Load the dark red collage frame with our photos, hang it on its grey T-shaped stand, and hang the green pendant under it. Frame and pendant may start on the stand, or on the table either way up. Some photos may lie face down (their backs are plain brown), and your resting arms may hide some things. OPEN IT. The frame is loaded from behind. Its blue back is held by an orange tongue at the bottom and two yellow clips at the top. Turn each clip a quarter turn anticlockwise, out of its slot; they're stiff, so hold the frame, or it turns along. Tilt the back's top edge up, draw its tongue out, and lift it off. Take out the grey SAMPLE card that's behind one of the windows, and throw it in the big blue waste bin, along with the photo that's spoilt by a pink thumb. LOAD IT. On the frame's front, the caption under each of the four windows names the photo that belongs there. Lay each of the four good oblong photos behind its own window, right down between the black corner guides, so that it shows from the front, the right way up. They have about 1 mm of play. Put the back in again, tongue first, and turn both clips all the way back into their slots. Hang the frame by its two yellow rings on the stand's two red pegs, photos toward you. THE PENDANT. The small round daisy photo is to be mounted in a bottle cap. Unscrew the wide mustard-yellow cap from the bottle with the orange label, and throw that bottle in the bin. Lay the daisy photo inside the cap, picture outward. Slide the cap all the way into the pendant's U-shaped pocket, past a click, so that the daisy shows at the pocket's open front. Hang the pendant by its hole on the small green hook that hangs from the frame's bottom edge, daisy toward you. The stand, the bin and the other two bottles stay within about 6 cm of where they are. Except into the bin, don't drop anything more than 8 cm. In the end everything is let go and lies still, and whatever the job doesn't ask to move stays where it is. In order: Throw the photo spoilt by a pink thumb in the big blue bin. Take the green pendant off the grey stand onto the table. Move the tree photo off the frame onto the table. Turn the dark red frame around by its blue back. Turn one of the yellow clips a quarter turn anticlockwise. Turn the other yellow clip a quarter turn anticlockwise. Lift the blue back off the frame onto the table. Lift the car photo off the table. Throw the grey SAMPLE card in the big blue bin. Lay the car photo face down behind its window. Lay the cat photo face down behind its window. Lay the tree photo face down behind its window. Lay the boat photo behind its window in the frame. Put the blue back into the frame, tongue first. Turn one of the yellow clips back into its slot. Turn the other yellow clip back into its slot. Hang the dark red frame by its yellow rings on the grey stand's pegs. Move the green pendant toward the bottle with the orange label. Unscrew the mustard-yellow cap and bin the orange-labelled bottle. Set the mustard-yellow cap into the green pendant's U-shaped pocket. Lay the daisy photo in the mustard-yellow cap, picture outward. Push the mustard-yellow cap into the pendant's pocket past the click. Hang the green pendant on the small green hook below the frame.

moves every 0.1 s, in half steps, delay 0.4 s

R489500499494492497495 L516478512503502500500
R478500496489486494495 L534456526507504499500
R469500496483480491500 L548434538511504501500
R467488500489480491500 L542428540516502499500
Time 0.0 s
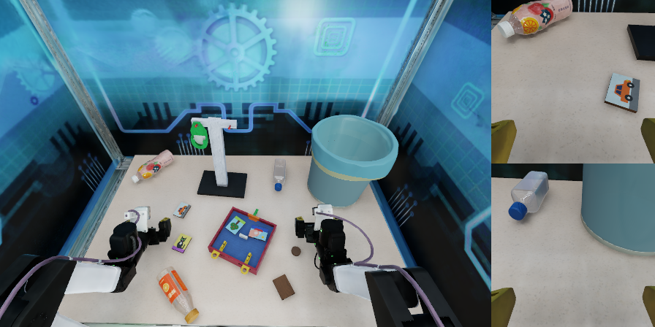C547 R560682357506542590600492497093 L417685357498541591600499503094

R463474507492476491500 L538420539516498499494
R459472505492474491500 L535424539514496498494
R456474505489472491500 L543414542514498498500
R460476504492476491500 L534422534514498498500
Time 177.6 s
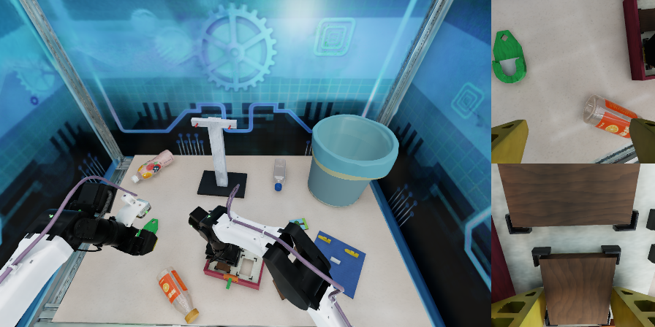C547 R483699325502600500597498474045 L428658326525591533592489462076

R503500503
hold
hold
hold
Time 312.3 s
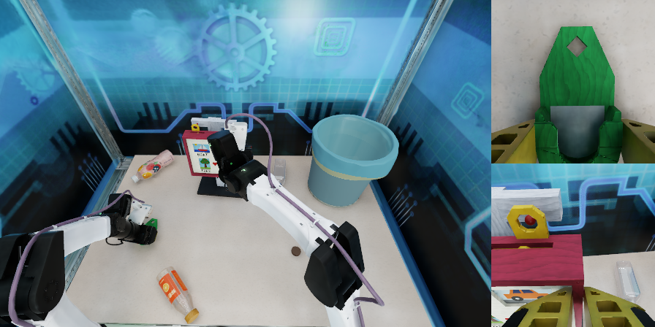C547 R495627389507536593600500492007 L408701350505593535598501482056

R501504504 L573470450496486498490
R501504504 L547474460497486500490
L547474463499486499490
L552476462499484499490
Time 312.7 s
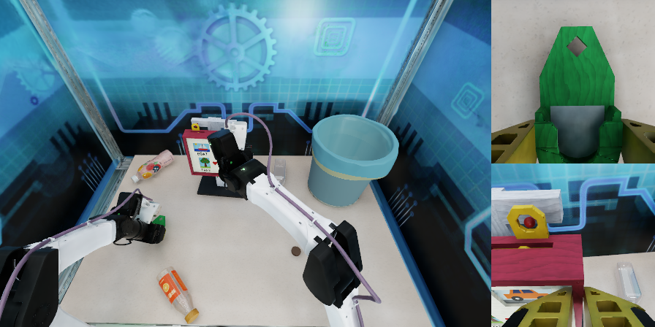C547 R495627390507536593600501492007 L419694349506592539598502481056

L565476455497484500490
L551478464497488500490
L544480465499486501490
L548478467500486503490
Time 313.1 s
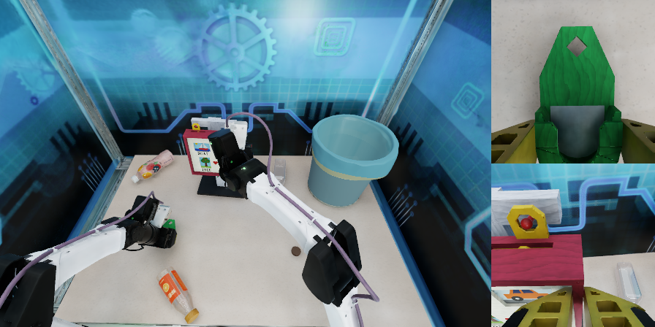C547 R495627391507536593600500492007 L429693343505592538599501485056

L563478462500486503490
L551478470500490503490
L546480477500488503490
L552482480500486503490
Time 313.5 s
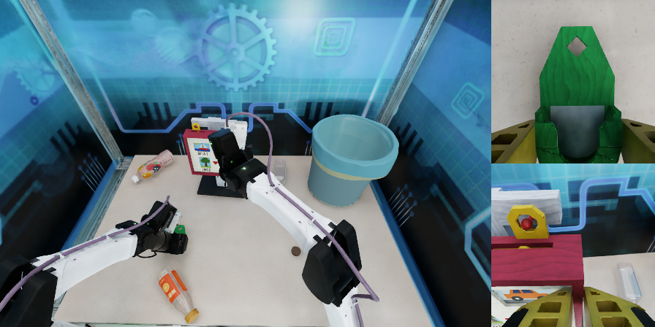C547 R495627391507536593600500492007 L441693337504593537599500489056

L568486474497486503490
L553488479497490503490
L546494480497488503490
L541496482497486503490
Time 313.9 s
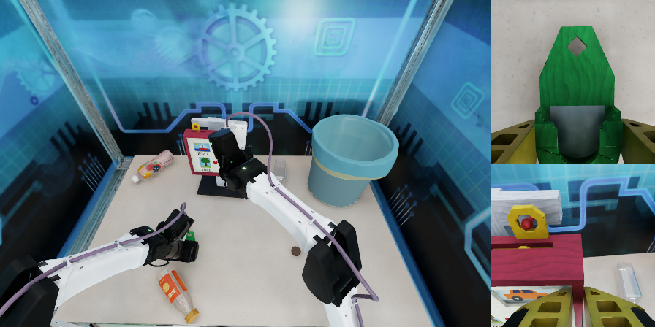C547 R495627391507536593600500492007 L450693332503593536600500490056

L545498481498486504490
L546496480497490503490
L529490490500490503490
L511496498501492504490
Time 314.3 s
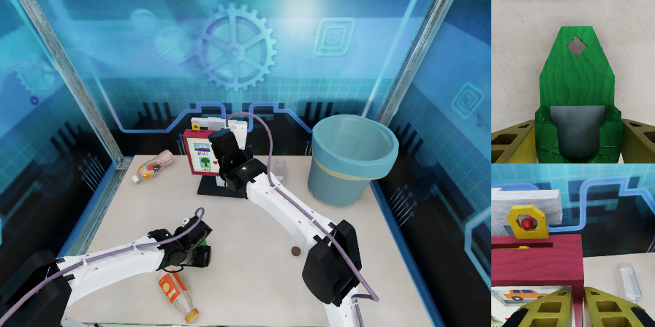C547 R495627391507536593600500492007 L461694327503594534600499494056

L503502500501494504490
L501508501501496504490
L500504500
L501506501
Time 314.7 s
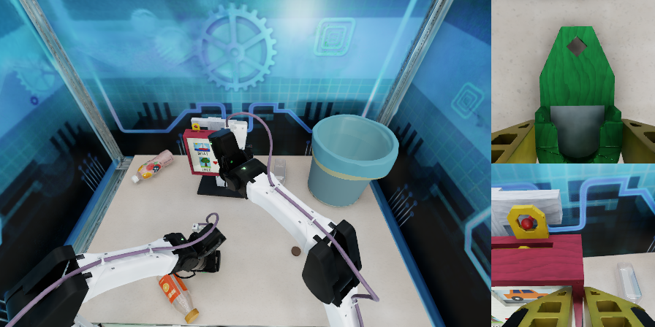C547 R495627391507536593600500492007 L467696324503594533600498496056

L503508503
L501512501
L499516501
L499512501
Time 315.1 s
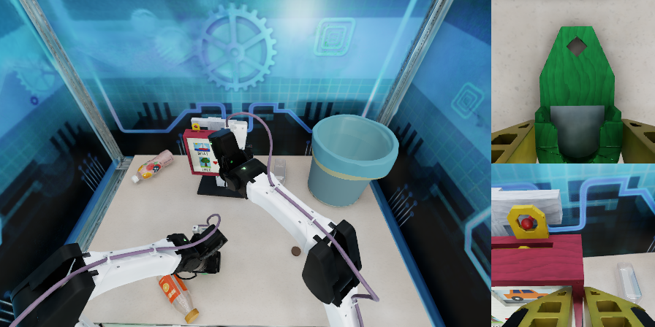C547 R495627391507536593600500492007 L467698324501595532600499499056

L501504501
hold
hold
hold
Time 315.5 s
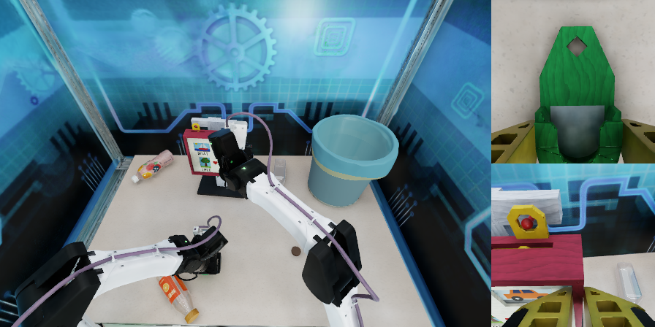C547 R495627391507536593600500492007 L467700324501595531600499499056

hold
hold
hold
hold
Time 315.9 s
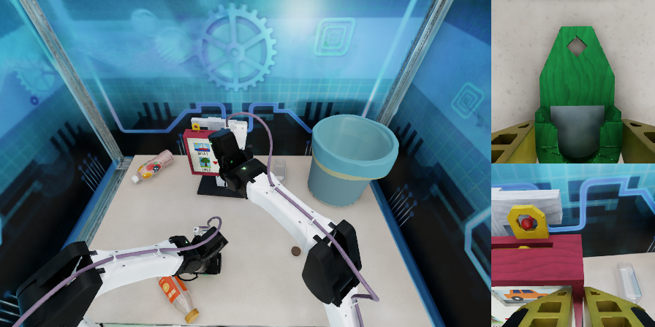C547 R495627391507536593600500492007 L467701324501595532600499499056

hold
hold
hold
R500500503 L500500500499500501520
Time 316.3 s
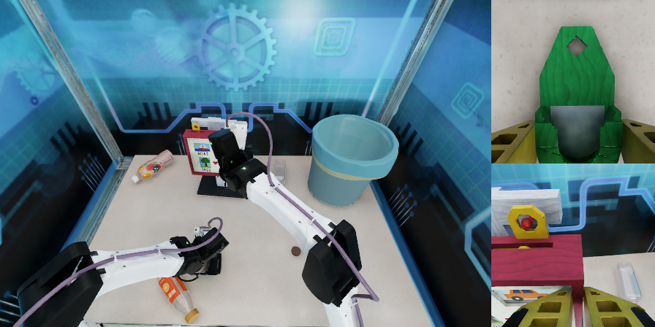C547 R495627391507537593600500492007 L467701324500594533600500499056

R500502506 L500500500499500501520
R500502508 L500498500499500501518
R501504510 L501496501
R502506511 L503496503
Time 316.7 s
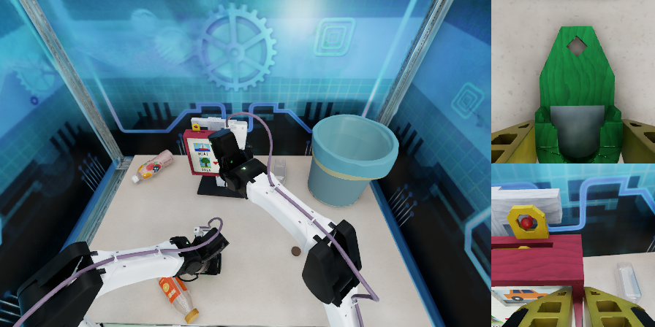C547 R495627391507537593600500492007 L467701324500594533600500499056

R505506512503500500493 L503496503
R506506513 L501496501
R505506514
R502506511
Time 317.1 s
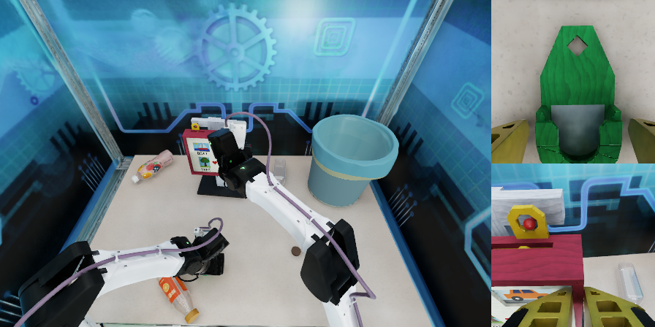C547 R494628392507537593600500492007 L467701324500594533600501499074

R501504510
R500504508
R498502507
R498502507
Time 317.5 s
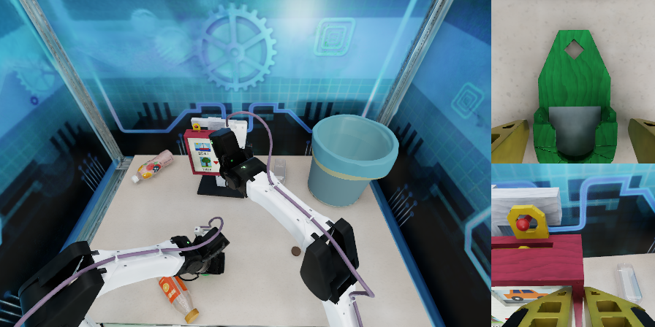C547 R495628393508537593600499492007 L467700325500594533600500499074

R498504507
R500504506
R500506503
R500508500
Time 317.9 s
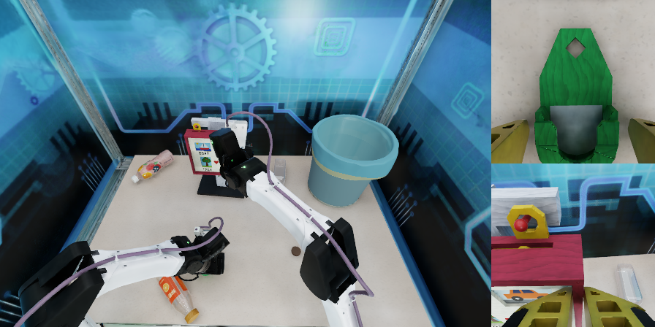C547 R495628393507537593600499492007 L467700324500594533600501499074

R501508499
R500506497
hold
hold
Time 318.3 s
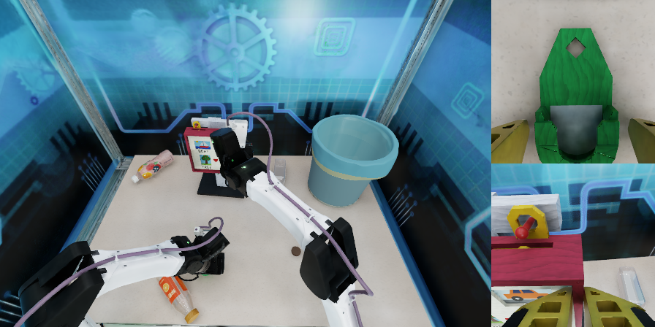C547 R495628394507535593600501492007 L467700324500594533600501499074

hold
hold
R500498500501500499523 L503492503503502497500
R500498500501500499523 L504486504504502496500
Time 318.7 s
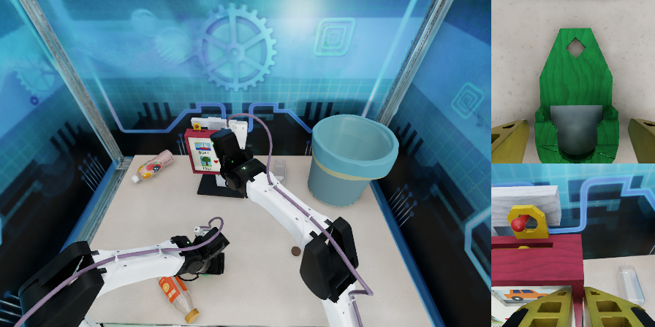C547 R495629394507536593600500492007 L467700324500594533600501499074

R501500499501500499518 L507480505506500495500
R503512494496500496500 L508472506506500492500
R505514493495500494500 L508464506506500492500
R505510493495500494500 L508458506506500492500
R505508493495500494500 L508456506506502492500
R505506493496500496500 L504458504506500495500
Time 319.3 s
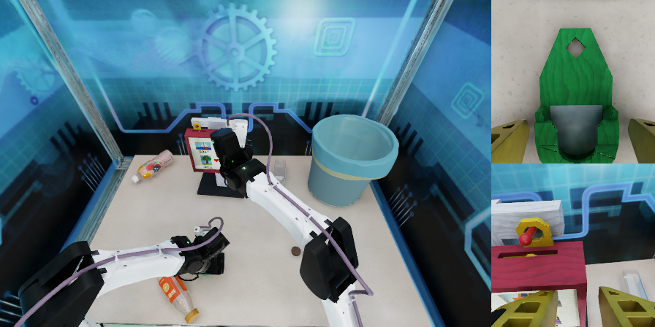C547 R494627395506533594600503492029 L467700324500594533600501499074

R505506493496500496500 L501460501504500496500
R505506493496500496500 L501462501
R503500494 L501462501504500496500
R504496496 L501468501504502496500
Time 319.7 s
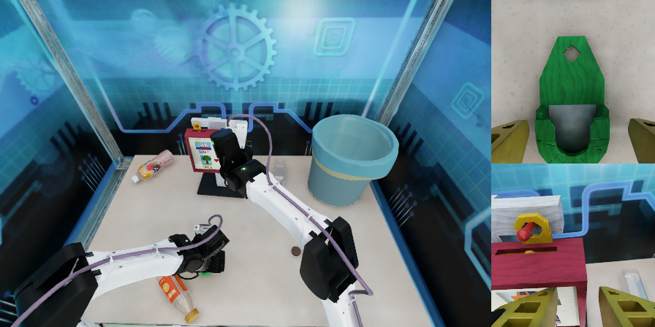C547 R494628395506533594600503492029 L468697325501594534600499499074

R503494497 L501474501504500496500
R501492499 L501478501504500496500
R501490499 L503478503506500495500
R501490499 L503478503506500495500
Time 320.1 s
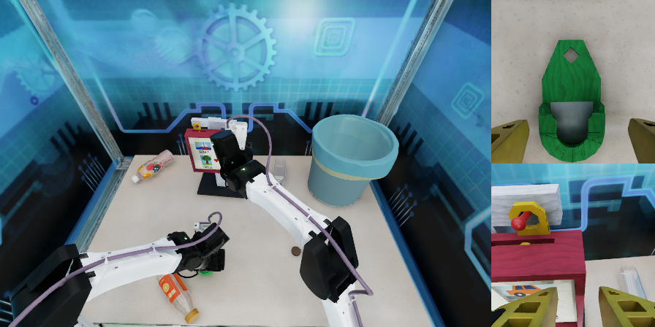C547 R495630394507535594600501492029 L468695325501594534600500499074

R501490499 L504478504506500495500
R501490499 L503480503504502496500
R501490499 L501490501
R501490499
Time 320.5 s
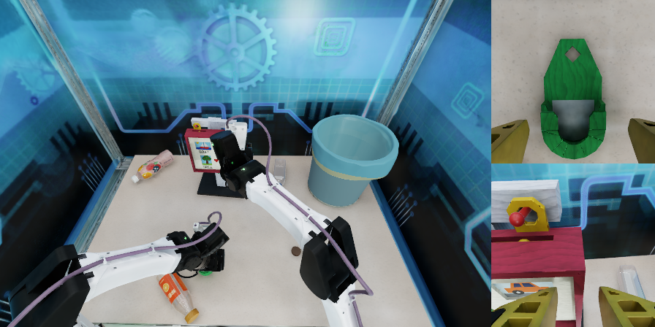C547 R495630394507535593600500492029 L468694325501594534600500499074

R500494500
hold
hold
hold
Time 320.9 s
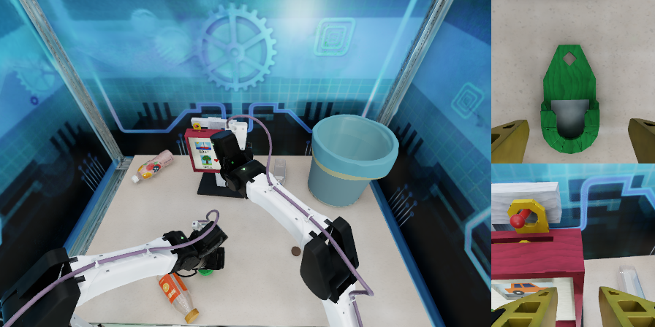C547 R495630394507535593600500492029 L468692325503593536600497499074

R499496496 L471492504503500500500
R499494490 L443484511
R498494486 L417478513504500502500
R501496486 L427492506
R500500482 L429502499500504506500
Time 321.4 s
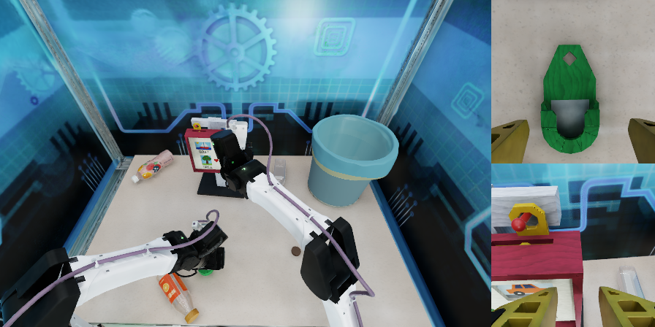C547 R495629394507535593600501492029 L468692325503593536600497498074

R494504476 L425506498498506507500
R492504470 L414500500497506506500
R490504474 L433498504497506503500
R489502464 L441500500497510503495
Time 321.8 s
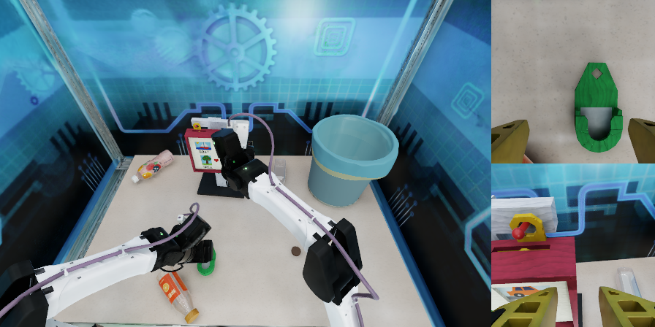C547 R496627393508534594600501491029 L459686329503591541600496501074

R488504457494500500500 L438504494496512501495
R487504447494500500500 L424504493494510500500
R488506457 L442504496494508500500
R480528451487494498506 L448504496496510498500
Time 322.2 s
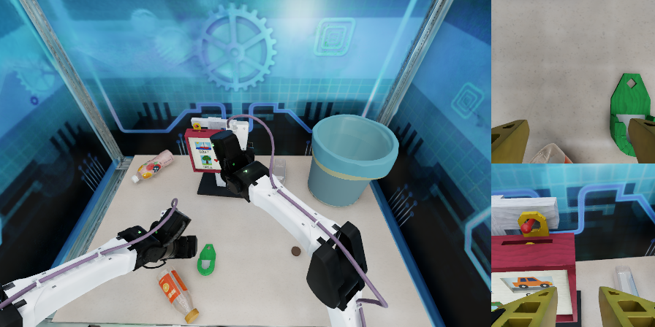C547 R496625389507533594600500492029 L446682331500590544600499503074

R472548445479490495506 L446506494494512500500
R458566433474484492500 L431500498496512498500
R463560444478486493500 L448504496496510498500
R462562443475484493510 L453504496497514497500
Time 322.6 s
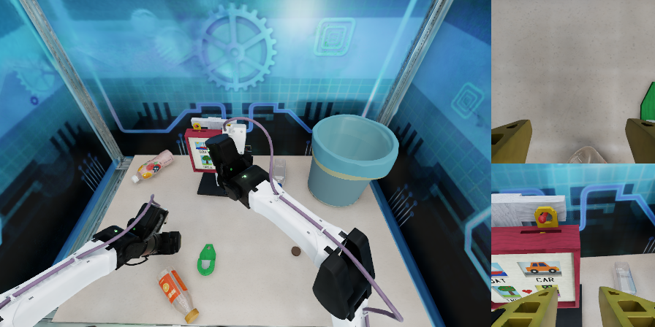C547 R494623383506534594600500493030 L434679333498589546600500503070

R459562440473482494510 L450504499496514496500
R453568430471478494506 L438498502497512494500
R459558440475482496500 L455500501499512496500
R461562439472482496511 L462494505500516494500
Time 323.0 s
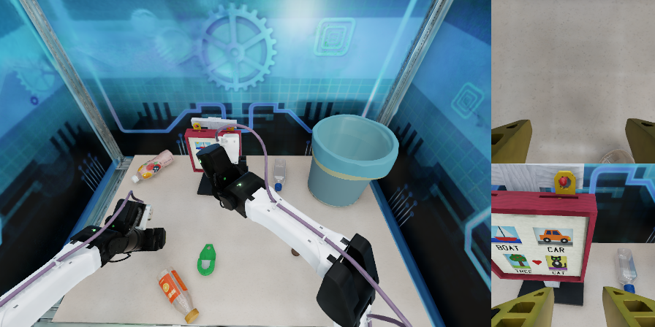C547 R490628374503541591600495499037 L423676335496588547600502504070

R461564436471482494511 L457484512505516493500
R454570425468480494506 L441478518506514492500
R462560437473482494500 L459476521507512493500
R461564436472482493511 L493486519507516493500
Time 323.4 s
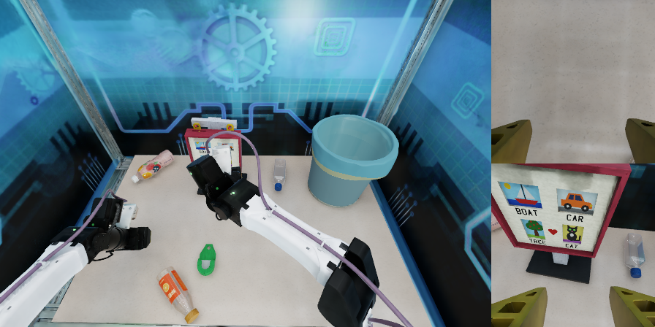C547 R485633366497549587599491508047 L411675335495589546600503505070

R464568433469482493511 L515498514503516492500
R457576423467480490506 L519504512502514490500
R462566437472484493500 L518504511502510490500
R461570436471484491512 L515504511502508490500
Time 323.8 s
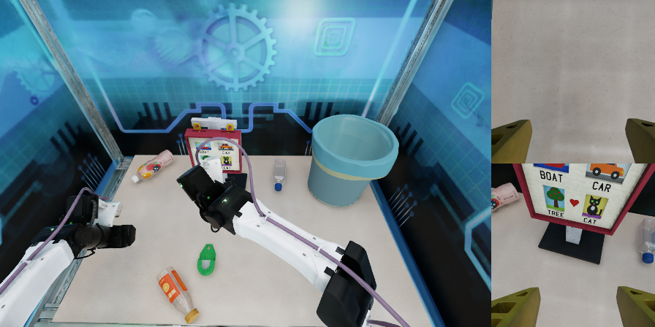C547 R479639357492558581598489518057 L400672336494588548600504505070

R459576434468484491512 L512504511502506493500
R453586424465482488506 L508502509502504496500
R458578438469486490500 L505500509
R456582440468484488511 L500498508
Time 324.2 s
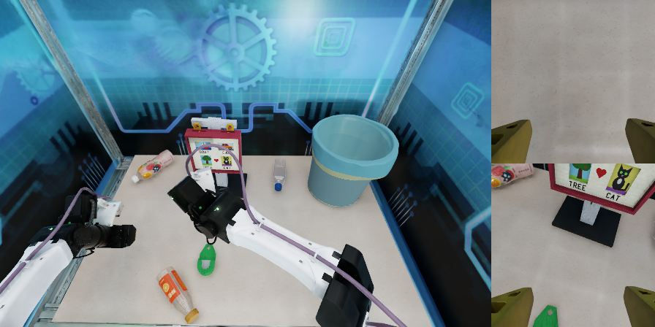C547 R474644348487566574596489527068 L401672336497588548600503501070

R455588438467484487511 L497496508
R448594428464482484506 L497496508
R455584438470486487500 L498496507
R457586434468484486505 L498496507
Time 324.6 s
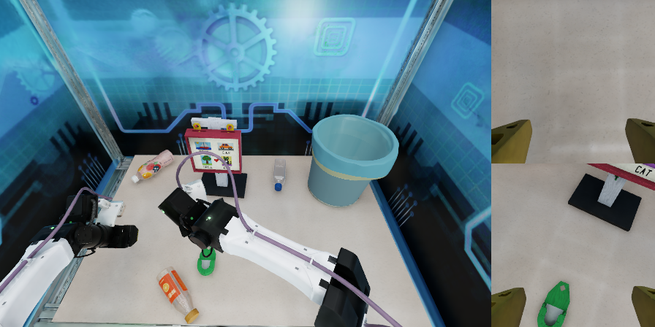C547 R469649338482574565592489537082 L403673336501588547600500498070

R460586431467484484505 L498496504
R453590424464482484500 L497498503
R464582436468486486500
R465586432467486484500
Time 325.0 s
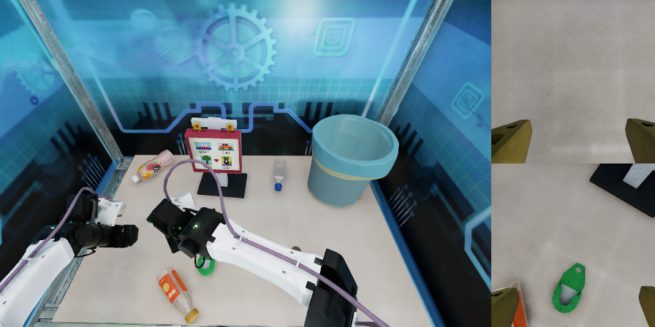C547 R463655331480580557589490545089 L403673337501588548600500498070

R465588429465486483500
R460590423465484483500
R468586429468486483500
R475582434470488481500
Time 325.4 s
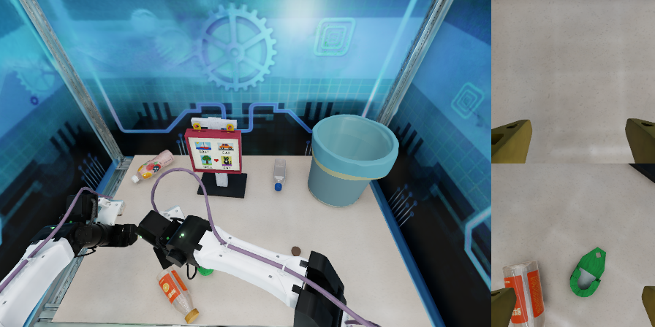C547 R458660323479586547584491554092 L403672337501587549600500498070

R479574444472490484500
R480570448475492485500
R486570448475492485500
R488568454477492483500
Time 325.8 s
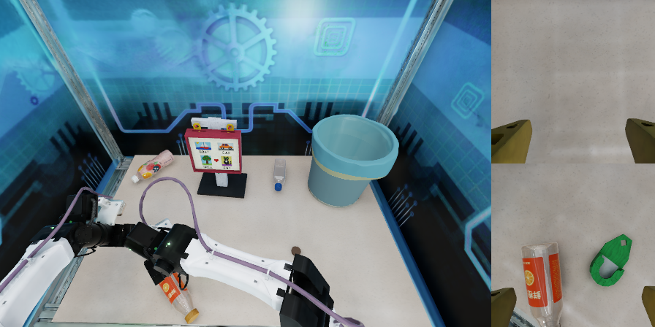C547 R452666314479591536579494561092 L403672337501587549600500498070

R492564459480494483500
R493562463481494485500
R495562462481494485500
R493562463481494485500
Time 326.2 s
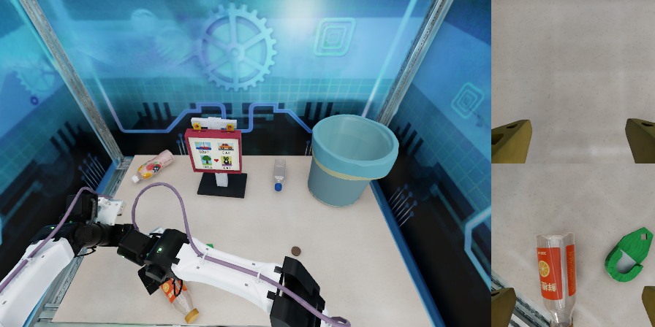C547 R449670309479593529576497565092 L403672337501587549600500498070

R493562463482494484500
R497560467484496485500
R500558470484496485500
R503554476487498485500
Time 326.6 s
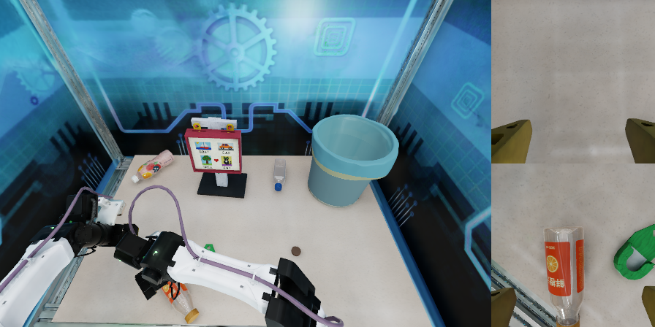C547 R448671307479594526575498567092 L403672337501587549600500498070

R504554478487498485500
R502554479487498485500
R502554479487498485500
R504548480488498487500
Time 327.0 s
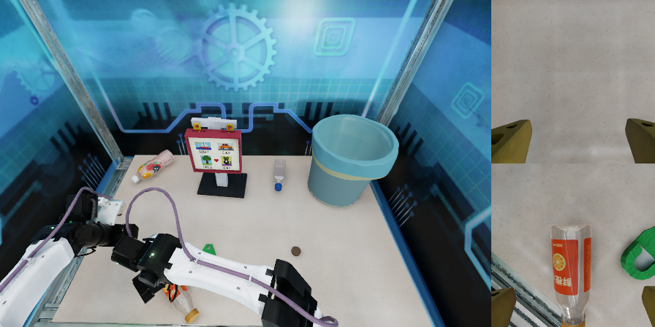C547 R446672305479595524574499568092 L403672337501587549600500498070

R507532483492500491500
R503512492
R501500499
hold
